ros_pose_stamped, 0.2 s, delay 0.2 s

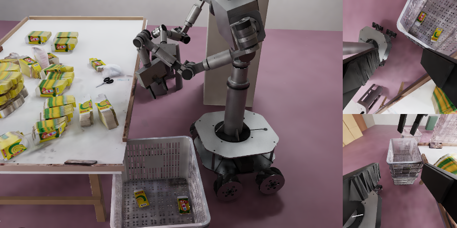R 512 38 236, 15 86 -49, 98 -18 -1, 72. L 586 283 230, -32 5 -95, 87 42 -27, 72. Base. Camera 858 1850 1178, -17 -81 -56, -98 21 0
right_pose: {position: {x: 0.5120, y: 0.0382, z: 0.2356}, orientation: {x: -0.664, y: -0.553, z: -0.384, w: 0.326}}
right_gripper: {position: 0.0719}
left_pose: {position: {x: 0.5862, y: 0.2826, z: 0.2299}, orientation: {x: -0.535, y: -0.828, z: 0.068, w: 0.151}}
left_gripper: {position: 0.0718}
base: {forward: 0.0000, left: 0.0000, turn_left: 0.000}

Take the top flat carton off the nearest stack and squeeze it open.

right_pose: {position: {x: 0.5118, y: 0.0382, z: 0.2355}, orientation: {x: -0.664, y: -0.553, z: -0.384, w: 0.326}}
left_pose: {position: {x: 0.5864, y: 0.2827, z: 0.2297}, orientation: {x: -0.535, y: -0.828, z: 0.068, w: 0.151}}
left_gripper: {position: 0.0717}
base: {forward: 0.0197, left: -0.0046, turn_left: -0.007}
